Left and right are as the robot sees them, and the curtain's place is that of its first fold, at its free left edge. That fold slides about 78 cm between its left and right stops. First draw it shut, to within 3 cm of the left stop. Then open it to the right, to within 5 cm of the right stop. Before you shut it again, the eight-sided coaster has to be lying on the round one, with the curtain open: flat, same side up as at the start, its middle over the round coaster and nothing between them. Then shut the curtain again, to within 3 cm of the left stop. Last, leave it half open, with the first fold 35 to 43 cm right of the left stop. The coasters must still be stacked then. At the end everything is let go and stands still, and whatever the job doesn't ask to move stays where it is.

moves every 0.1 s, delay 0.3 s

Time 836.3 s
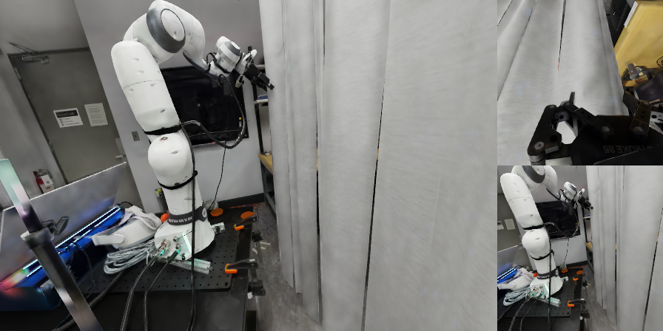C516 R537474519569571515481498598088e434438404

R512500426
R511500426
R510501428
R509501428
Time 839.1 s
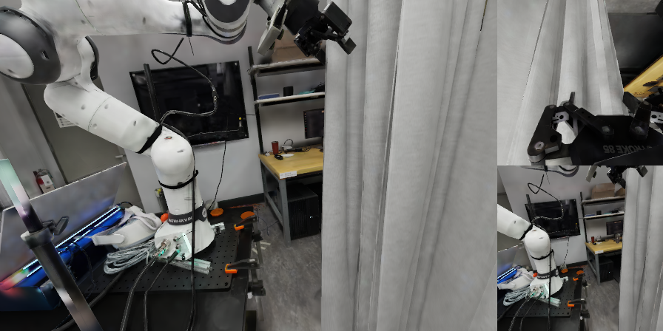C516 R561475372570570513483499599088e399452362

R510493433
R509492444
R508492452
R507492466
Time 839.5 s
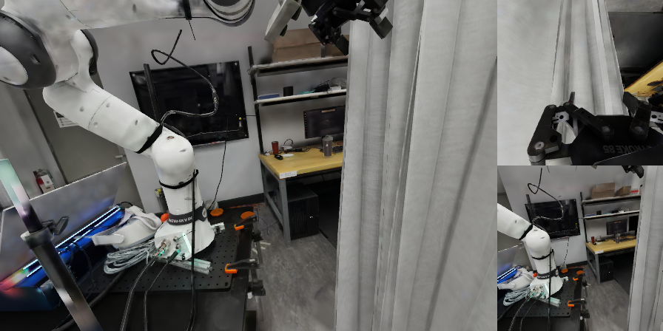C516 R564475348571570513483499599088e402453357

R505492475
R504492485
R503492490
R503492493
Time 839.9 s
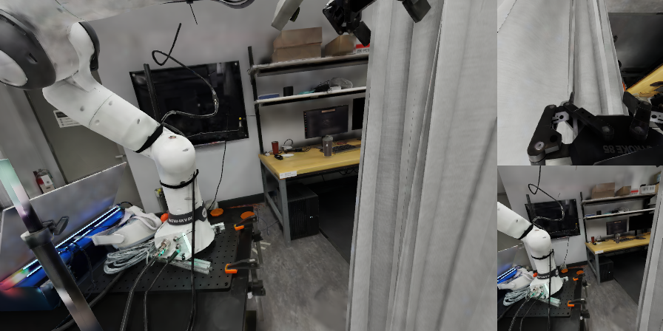C516 R565475337570570513483499599088e405452354

R503492493
R503492493
R502492493
R502492495
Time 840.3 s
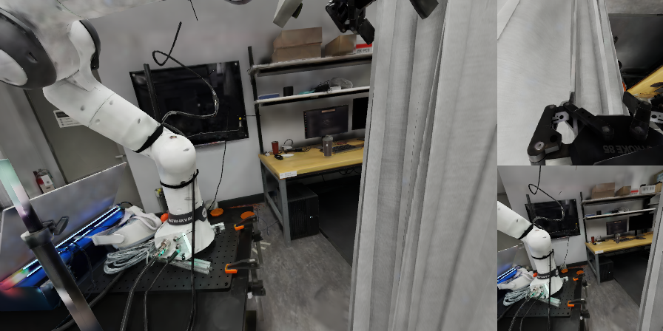C516 R566475337570571513482499598088e406452354

R501494497
R501496499
hold
hold
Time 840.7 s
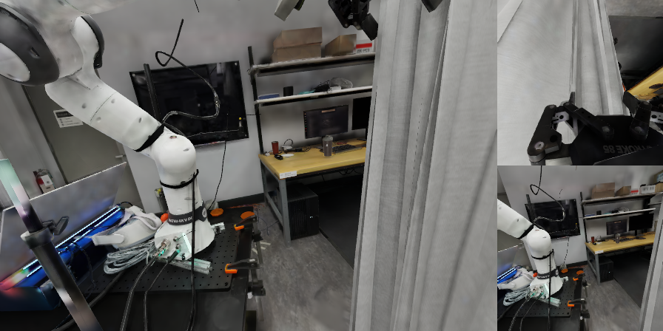C516 R566474335569571513481500598088e407451355

hold
R499501502
R499501502
R499501502
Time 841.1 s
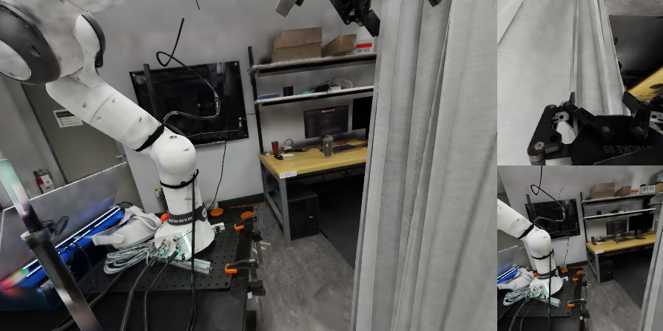C516 R566473335569571513481500598088e407451355

R499501502
R499501502
R499501502
R499501502
R499501502
R499501502
R499501502
R499501502
R499501502
R499501502
R495502501
R491502501
R480504500
R470506499
R461513507499500502500
R455518515498500503500
R457526531497499507500
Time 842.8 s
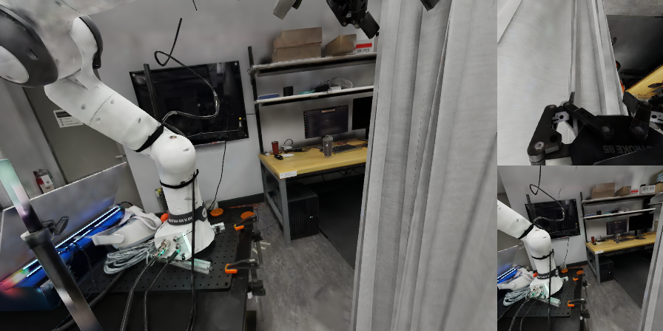C516 R564474335569571514481499598088e405452355

R461532544496498509500
R466537554496498512500
R470540558495498513500
R472542558495499513500
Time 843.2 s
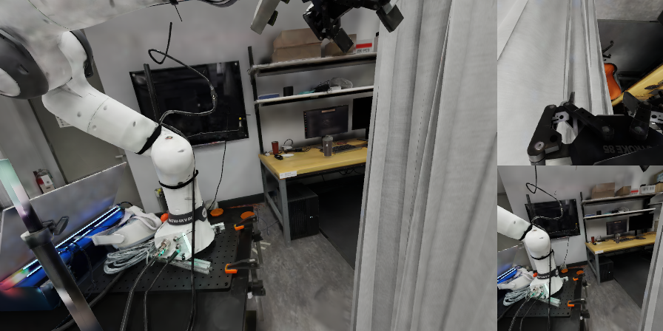C516 R553479343567573516479498598088e396456357

R472542556494499513500
R472542554494499513500
R471541553494499514500
R471541553494500513500
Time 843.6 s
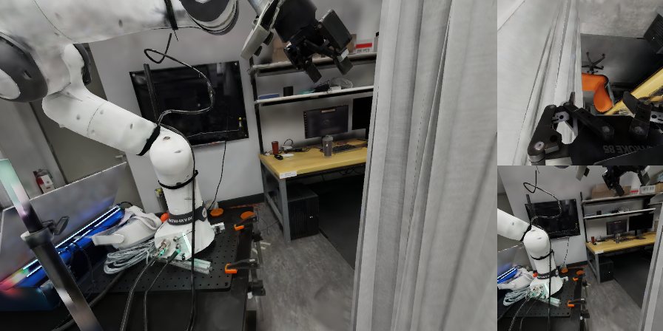C516 R547489360558580517475498597088e392457361

R472540553494500513500
R473540554494499513500
R473539555495499513500
R474539557495499514500
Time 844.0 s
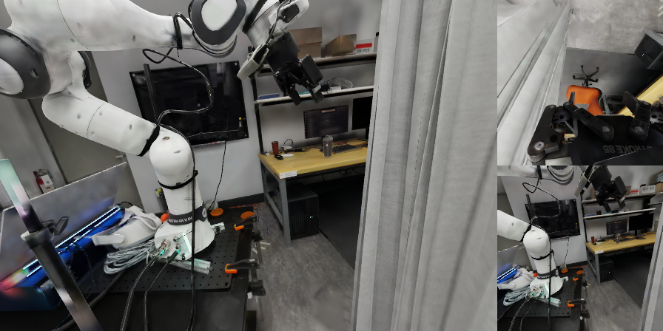C516 R541500380548587515472498596088e390457363

R476539558495499514500
R476540557495499514500
R475541555495498514500
R470544548494498514500
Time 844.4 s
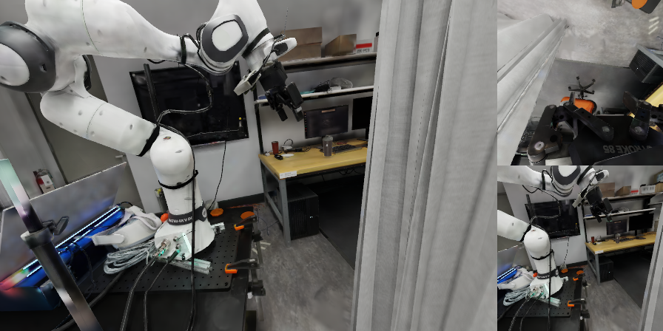C516 R533512398537592512470499595088e391455365

R465545543494498514500
R458547536494497513500
R453549532494497513500
R450549529494497512500
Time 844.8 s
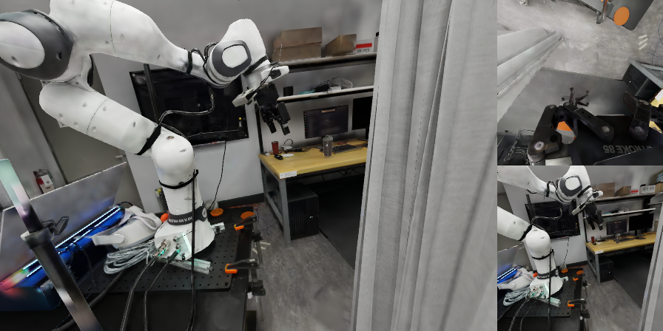C516 R525523416526596510466499594088e396452365

R448549527494496512500
R448549527494496512500
R448549527494496511500
R449550528493496511500
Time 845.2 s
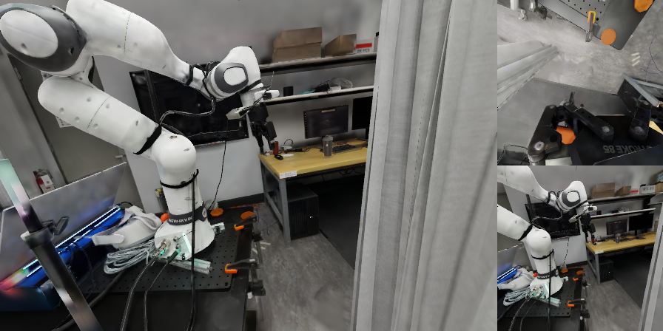C516 R510539428513599506460499592088e400450365

R451550529493496510500
R452551530493496510500
R453552530493497510500
R453551529493497510500
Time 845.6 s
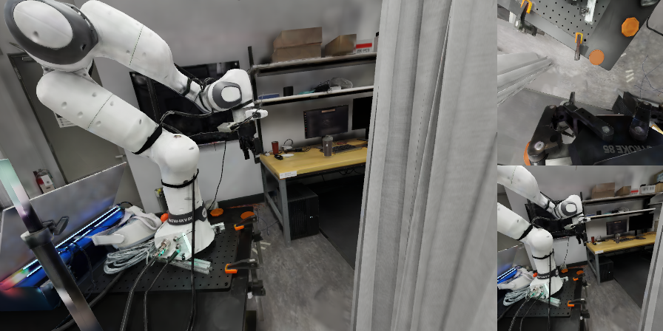C516 R494553437502600502454499589088e405448365

R453551528493496509500
R454550524493496508500
R454549521494496507500
R455548516494497506500
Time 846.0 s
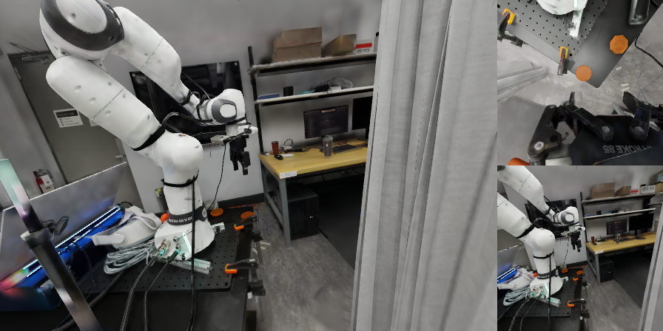C516 R481566446494600498450499587088e414443369

R455546513495497505500
R455545511495497504500
R455545510496497504500
R458542509496497504500
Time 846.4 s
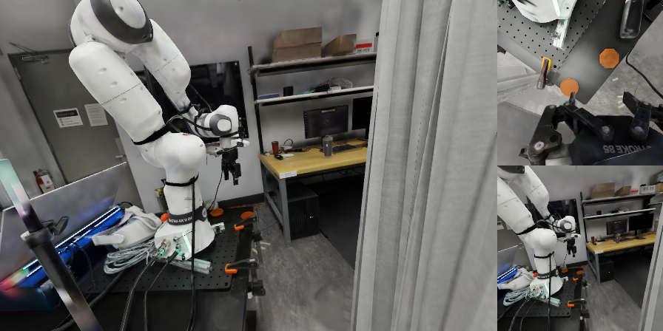C516 R467579452488599494445499584088e424439379

R461539507496498504500
R471531505496499503500
R478524505496500502500
R487515505497500502500
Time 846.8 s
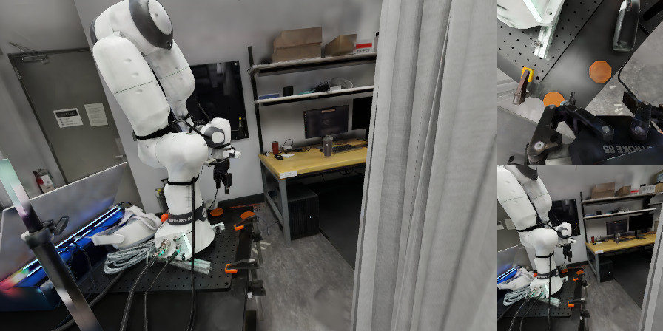C516 R454590455485599491441499581088e431437391

R492509506
R495505505
R496504504
R496503504
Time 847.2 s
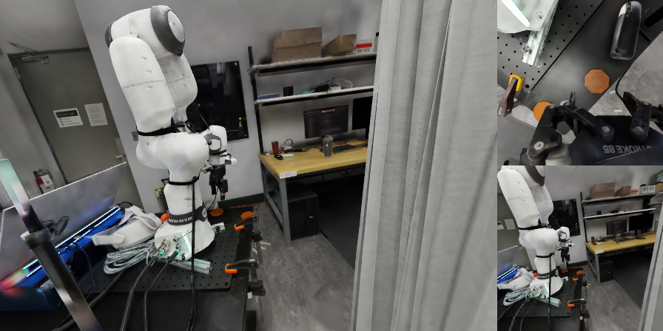C516 R448596456484598488440500580088e435437400

R496503503
R497503503
R498502502
hold
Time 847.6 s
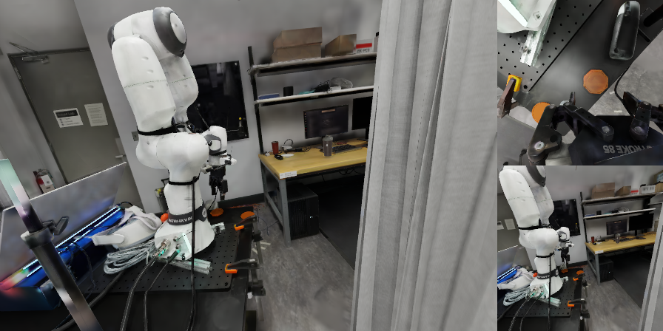C516 R448597456484598488440500580088e436437401

hold
hold
hold
hold
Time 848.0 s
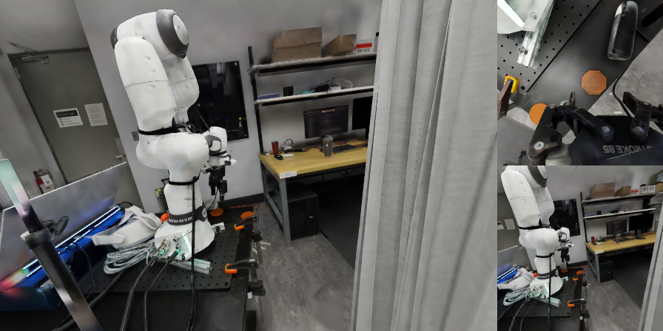C516 R447598457483598487440500580088e436438403

hold
hold
hold
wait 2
R500500499500498499500
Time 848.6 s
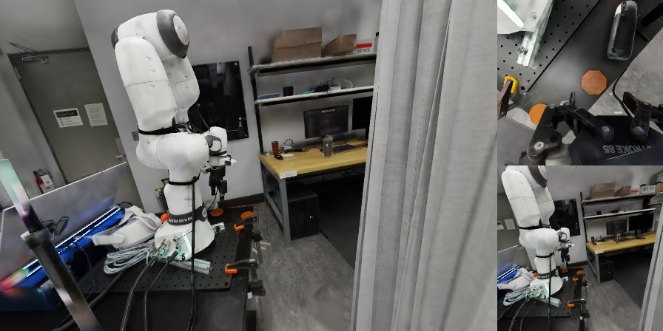C516 R447598457483598487441500581088e437438403

R500501498500496499500
R499504497501491499500
R499507496501487499500
R499511495501481498495
R499515493501477498495
R498518492502474498494
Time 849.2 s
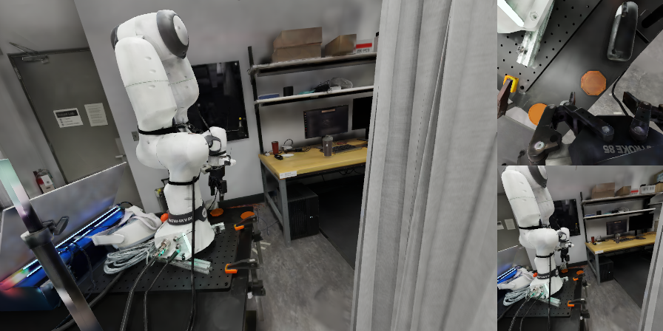C516 R446598457483598487438500579088e436438404

R497519492502473499500
R496520492502473499500
R496519492502473499500
R496519493502474499500
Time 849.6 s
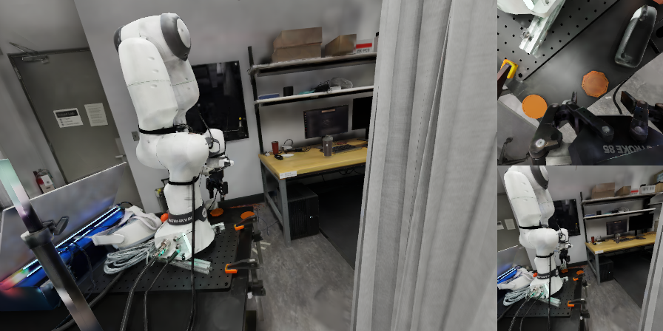C516 R446601456488598485422500563081e438438407

R495519493502475499500
R495520494501479500500
R496520494501483500500
R497518495501487501500
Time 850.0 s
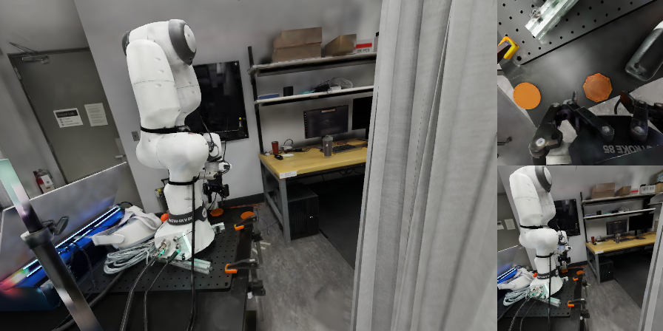C516 R445605455494599485409501542081e440440412

R498517496500491501500
R499515497500494500500
R499514498500495500500
R499512500500497500500
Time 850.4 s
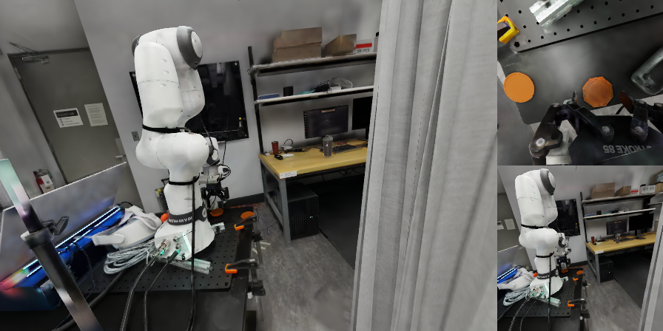C516 R444610454495599485404500529081e443442418

R499511501
R500511502
R500509502
R500507502
